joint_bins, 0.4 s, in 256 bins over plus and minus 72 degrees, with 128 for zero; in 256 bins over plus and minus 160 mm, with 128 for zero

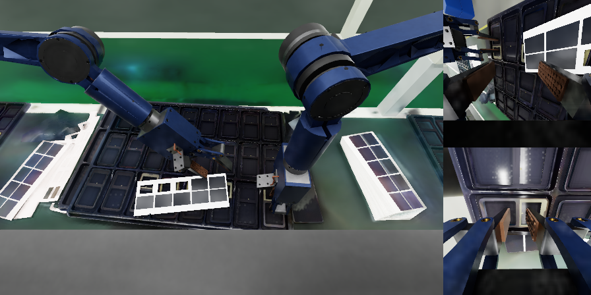R joints -159 -64 111 -72 75 15, 189 -118 47, 0 -1 -100, 100 -9 0, 25. L joints -6 41 -115 61 -41 -64, 242 17 101, -12 -61 -78, 4 78 -62, 64. Torso joints 46. Base. Head 0 57. Camera 22 2 533, 55 1 -84, 0 -100 -1

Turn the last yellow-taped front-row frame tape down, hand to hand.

128 128 128 127 128 129 16 128 128 128 128 128 128 223 128 128 128 128 128 128
